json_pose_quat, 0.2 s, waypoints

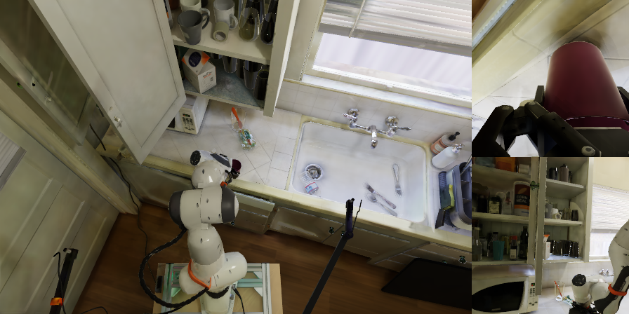R 548 -82 57, 24 -51 -83, 88 48 -4, 74. Camera -132 -81 1507, 46 0 -89, -1 -100 0
{"arm": {"position": [0.548, -0.082, 0.057], "rotation": [0.243, 0.483, 0.825, -0.165], "gripper": 0.074}}

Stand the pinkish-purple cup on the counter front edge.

{"arm": {"position": [0.560, -0.080, 0.052], "rotation": [0.259, 0.482, 0.823, -0.154], "gripper": 0.034}}
